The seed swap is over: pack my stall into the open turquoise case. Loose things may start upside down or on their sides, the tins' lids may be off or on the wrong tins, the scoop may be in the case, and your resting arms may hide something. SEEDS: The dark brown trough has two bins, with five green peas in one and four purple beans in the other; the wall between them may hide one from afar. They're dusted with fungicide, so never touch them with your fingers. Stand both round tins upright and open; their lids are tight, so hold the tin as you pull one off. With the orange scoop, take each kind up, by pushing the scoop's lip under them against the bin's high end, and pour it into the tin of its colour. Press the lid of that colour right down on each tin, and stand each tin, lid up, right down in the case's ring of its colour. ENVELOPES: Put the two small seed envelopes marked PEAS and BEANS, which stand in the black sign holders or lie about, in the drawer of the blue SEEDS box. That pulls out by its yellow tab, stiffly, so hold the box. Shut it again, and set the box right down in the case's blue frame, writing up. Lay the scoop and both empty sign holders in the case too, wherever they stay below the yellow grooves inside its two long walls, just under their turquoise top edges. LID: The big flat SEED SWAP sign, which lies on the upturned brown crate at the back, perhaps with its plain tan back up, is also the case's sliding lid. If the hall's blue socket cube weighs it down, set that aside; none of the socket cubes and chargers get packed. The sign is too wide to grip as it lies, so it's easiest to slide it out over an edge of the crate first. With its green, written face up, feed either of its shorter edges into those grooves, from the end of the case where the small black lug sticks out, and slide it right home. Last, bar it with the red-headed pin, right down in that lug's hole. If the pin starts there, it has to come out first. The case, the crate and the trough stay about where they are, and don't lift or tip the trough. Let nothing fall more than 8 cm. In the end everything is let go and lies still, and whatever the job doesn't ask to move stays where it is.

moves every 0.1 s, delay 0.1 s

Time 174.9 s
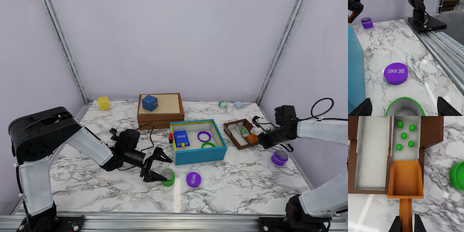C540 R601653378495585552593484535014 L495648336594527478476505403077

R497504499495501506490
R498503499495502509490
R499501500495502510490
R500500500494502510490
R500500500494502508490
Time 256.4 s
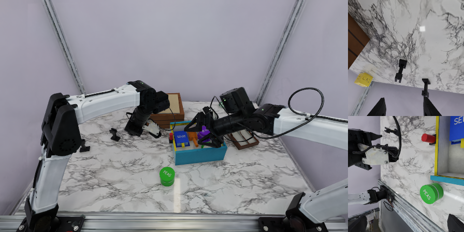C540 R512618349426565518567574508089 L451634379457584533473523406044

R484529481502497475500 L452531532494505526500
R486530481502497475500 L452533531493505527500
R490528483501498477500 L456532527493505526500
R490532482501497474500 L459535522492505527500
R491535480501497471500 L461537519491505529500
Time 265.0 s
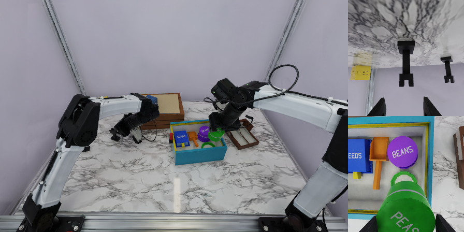C540 R545630372489594533599507513061 L431647391430564530462501408044

R490506504501499504490
R490504504501499504490
R490501503501499504490
R491499502501499504490
R491497502501499504490
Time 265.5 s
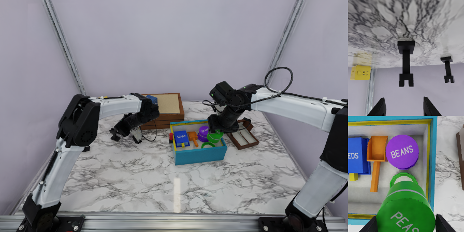C540 R545632372489594533599507513061 L431647391430564530462501408044

R491497502501499504490
R492497501501499504490
R492497501501499504490
R494497501501499503490
R496498500
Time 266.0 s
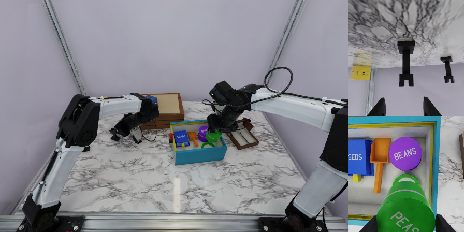C540 R543632373486593534599509514061 L431647391430564530462501408044

R498499499
R499499499
hold
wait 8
R500505499498500499490 L491510505
R499511497497500498490 L481520510501499499500
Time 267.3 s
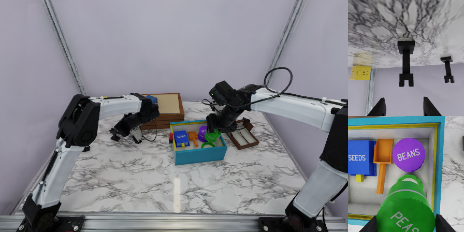C540 R543632373485593534598510515061 L431648392430565530462501408044

R498521498495500496490 L474526510500499500500
R498530500492500494490 L466527509499498501500
R498537502491500493490 L475517508
R499539504491501493490 L486508506
R499534504492501494490 L495501504
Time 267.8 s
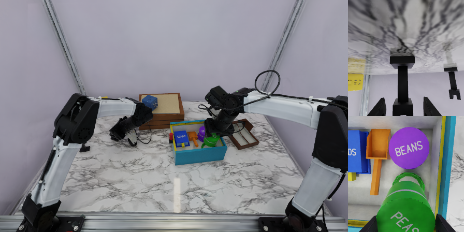C540 R542643372492597525599505515061 L424656394430565528464501407044

R498530506493501495490 L496499502
R497524506494501496490 L495499500
R497518507496501497490 L494500499
R496510508498501498490 L494500499
R497512506497501498490 L495499499
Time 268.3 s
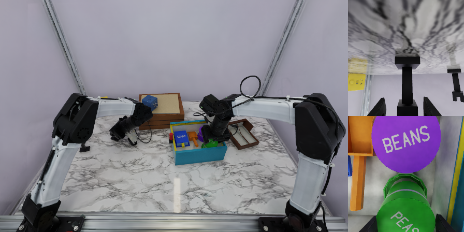C540 R542649373496598519599502515061 L424656394430565529463501407044

R498512506497501498490 L496499500
R499512504497501498490 L497499501
R500512503497501498490 L497500501
R500510501497500498490 L498500500
R500505501498500499514
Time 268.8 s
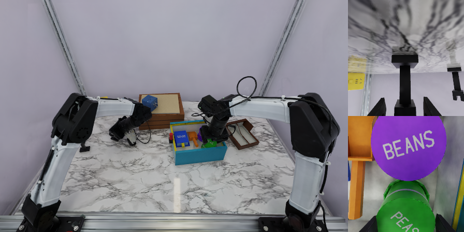C540 R541652374497598518599501515061 L422656394429565529463501407044

R500503501498500499509
R500503501498501499507
R500502501
hold
R501498500
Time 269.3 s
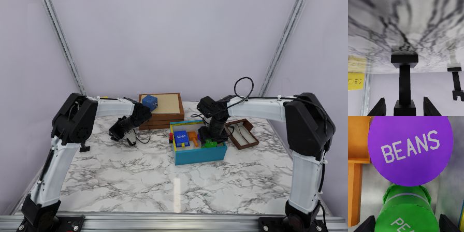C540 R541653374497598517599500515070 L422656394429564529463501407044

R502498499
R504489494501500501500
R506481490
R506479490502500502500
R505473491503500502500
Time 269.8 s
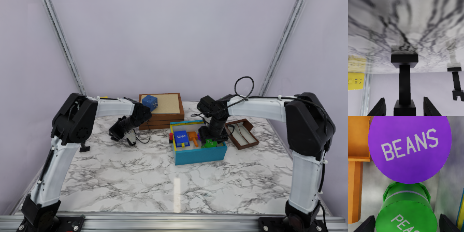C540 R541650373497598517599500515070 L422656394429564529463501407044

R503471493504500503500
R502474494503500502500
R500475496503500502500
R499476498504500502500
R498476498504500503500
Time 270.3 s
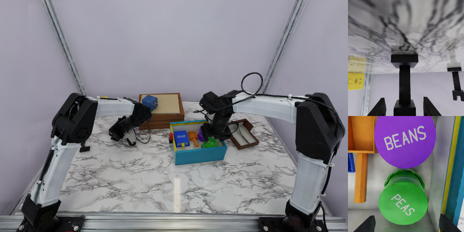C540 R542646372497598518599501514070 L422656394429564529463501407044

R498476498504500503500
R498476498504500503500
R497475498504500503500
R498478498504499503500
R498481498504499502500
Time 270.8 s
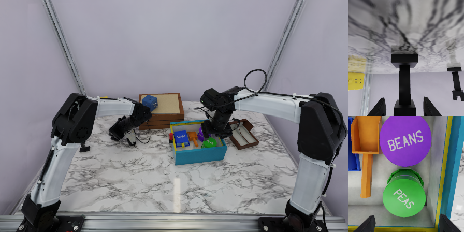C540 R542642372496598518599501514070 L422656394429564529463501407044

R498484497504499502500
R498486498504499502500
R497486499504499502500
R498486499504499502500
R498487499504500502500
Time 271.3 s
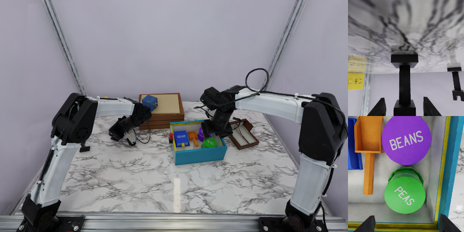C540 R542640371495598519599502515070 L422656394429564529463501407044

R499492500
R500498500
R501503501
R501504501
R501504501
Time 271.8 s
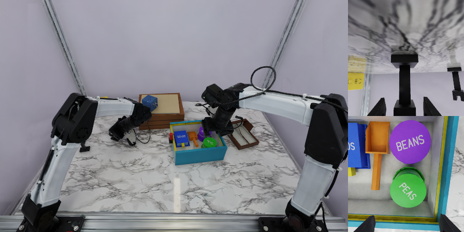C540 R541637371493597522599504515070 L422656394429564529463501407044

R501504501
R501504501
R501504501
R500504500
R500504500
R500504500
R500504500 L500500500499500500469
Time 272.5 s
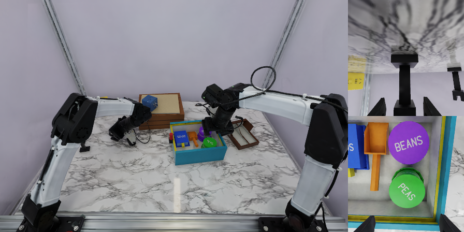C540 R542637371494597523599503514070 L422656394429564529463501407044

R500504500 L500500500499500500469
R500504500 L500500500499500500480
R500504500 L500500500499500500494
R501504500 L500500500499500500494
R501504499 L501500500500500500494
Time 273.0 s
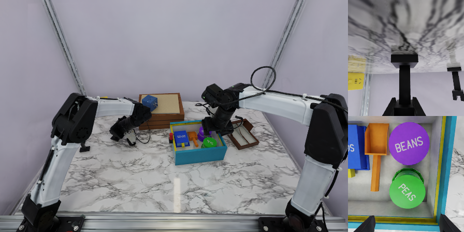C540 R541637372494597523599503514070 L422656394429564529463501407020

R501503499 L500495499499500501504
L499490497498500501500
L500480500499501501500
L502472504501501499500
L513462500503510498500
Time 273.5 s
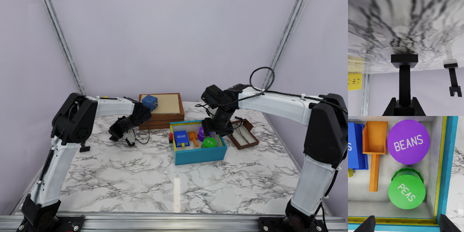C540 R542638371494597522599503514070 L422652394428564528463499407020

L523455494504518497500
L530461482503521498500
L536472476502520499500
L538486475501517500500
L525498483500511501500
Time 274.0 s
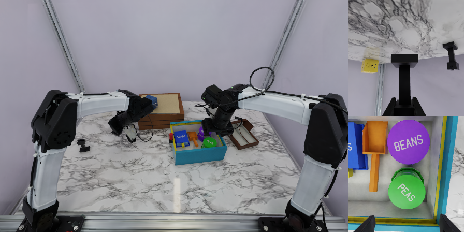C540 R542638371494597522599503514070 L432638386438566543445503416020

L523501482500510501500
L525499479501510500500
L531496475502511499500
L527496481502508499500
L528498480502508499500
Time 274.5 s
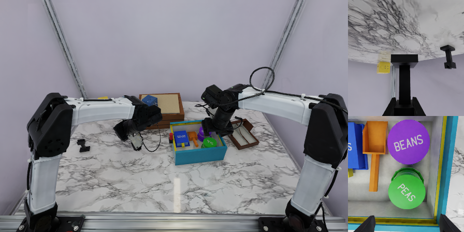C540 R542638371494597522599503514070 L444636377445565552432502427019

L526501478502507499500
L530501475502508499500
L523501479501506499500
L526503478502507499500
L526504478502507498500
